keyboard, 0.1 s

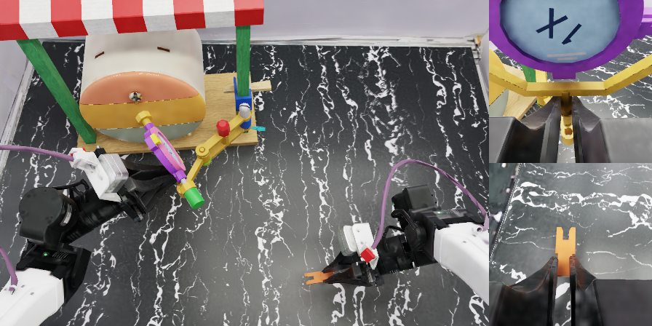R 156 784 166, -90 41 -14, -14 3 99, 13. L -121 642 299, 84 -7 54, 54 2 -84, 11. Camera 853, 0 90 44, 100 0 0

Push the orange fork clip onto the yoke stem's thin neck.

R> a12 r1 w7 e1 x13 L> f2 x11
